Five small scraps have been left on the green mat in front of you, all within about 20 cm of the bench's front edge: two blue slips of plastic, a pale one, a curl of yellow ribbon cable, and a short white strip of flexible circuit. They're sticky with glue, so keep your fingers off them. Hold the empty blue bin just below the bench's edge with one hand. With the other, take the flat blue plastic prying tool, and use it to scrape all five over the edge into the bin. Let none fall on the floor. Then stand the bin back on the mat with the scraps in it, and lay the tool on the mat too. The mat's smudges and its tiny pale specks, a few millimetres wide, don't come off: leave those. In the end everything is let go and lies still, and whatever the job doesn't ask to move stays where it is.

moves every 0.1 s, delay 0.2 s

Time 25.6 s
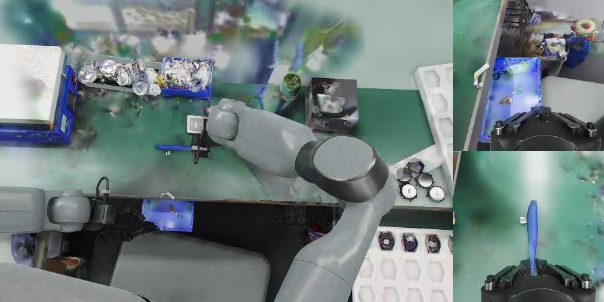C573 R474796343467594510501490599011e551668286 L452811288563578499498499400003e341694282

R498501472
R499501473
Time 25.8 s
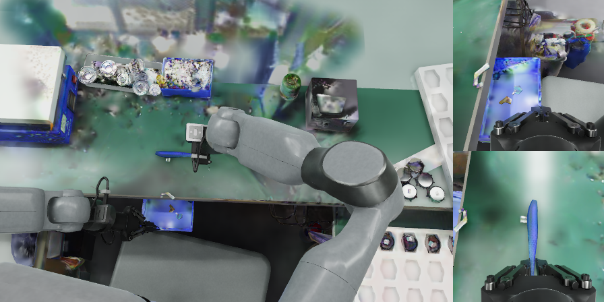C573 R474796338467594510502490599011e554668284 L452811288563578499498499400003e341694282

R501501474499500499490
R501501474
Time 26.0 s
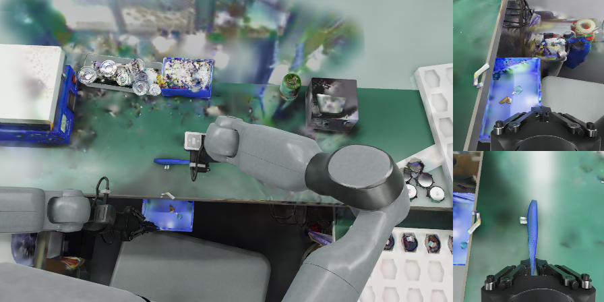C573 R473796333467594510502490600011e556668283 L452811288563578499498499400003e341694282

R500501473
R500501473
